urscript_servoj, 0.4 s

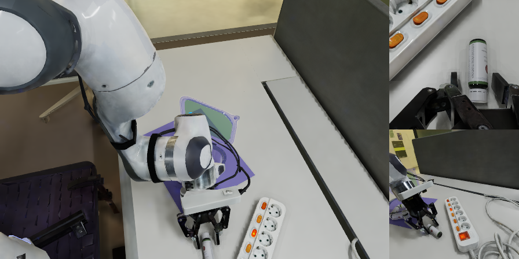R joints 29 33 -15 -133 -49 142 -30, 445 -12 13, -1 -63 -77, -100 1 0, 44. Camera 358 -225 779, 15 60 -78, 97 -24 0
servoj([0.5092, 0.5842, -0.2652, -2.3168, -0.8502, 2.4816, -0.5308])
rq_move(119)

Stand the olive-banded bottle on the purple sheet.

servoj([0.5304, 0.5796, -0.2800, -2.3253, -0.8595, 2.4588, -0.5018])
